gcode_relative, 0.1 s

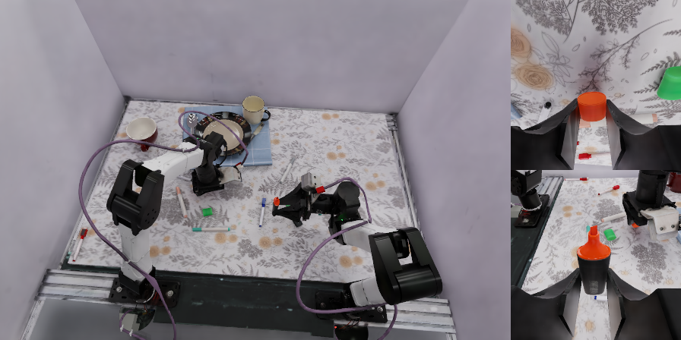R 233 -70 159, -1 100 0, 100 1 -2, 25. L 339 189 27, 3 -1 -100, -97 -24 -3, 26. Camera -132 -20 943, 53 2 -85, 7 -100 1

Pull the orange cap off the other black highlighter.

T1 G91 G1 X0.0 Y0.0 Z0.0 A0.0 B0.0 C0.0 S0.0
T2 G91 G1 X0.8 Y-0.3 Z0.4 A0.0 B0.0 C0.0 S0.1
